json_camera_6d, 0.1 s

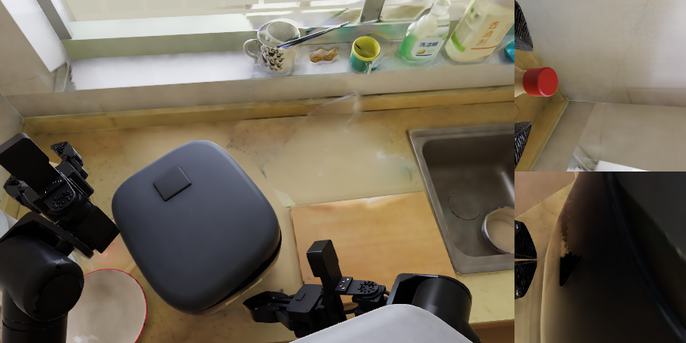R -18 263 722, -80 14 58, 51 -34 79, 0. L -411 -20 677, -68 -38 63, 68 -64 35, 68. Camera 821, 0 -48 -88
{"right": {"position": [-0.018, 0.263, 0.722], "rotation": [-0.309, -0.929, -0.202, 0.512, -0.342, 0.788], "gripper": 0.000}, "left": {"position": [-0.411, -0.020, 0.677], "rotation": [-0.273, -0.668, -0.692, 0.684, -0.641, 0.349], "gripper": 0.068}}

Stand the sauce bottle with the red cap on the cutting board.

{"right": {"position": [-0.018, 0.263, 0.722], "rotation": [-0.309, -0.929, -0.203, 0.513, -0.343, 0.787], "gripper": 0.000}, "left": {"position": [-0.430, -0.028, 0.691], "rotation": [-0.277, -0.666, -0.692, 0.678, -0.646, 0.350], "gripper": 0.066}}
